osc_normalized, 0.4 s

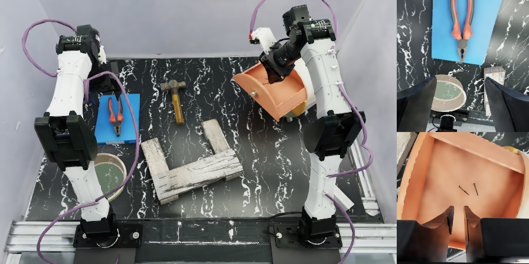R 448 -200 234, 30 37 -88, 83 -55 6, 17. L 399 336 187, 27 7 -96, 24 -97 -1, 72. Camera -172 33 944, 50 0 -86, 1 -100 0

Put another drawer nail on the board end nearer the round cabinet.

[0.090, 0.020, -0.100, 0.003, -0.007, -0.003, 0.60, 0.000, 0.000, 0.000, 0.000, 0.000, 0.000, -0.57]
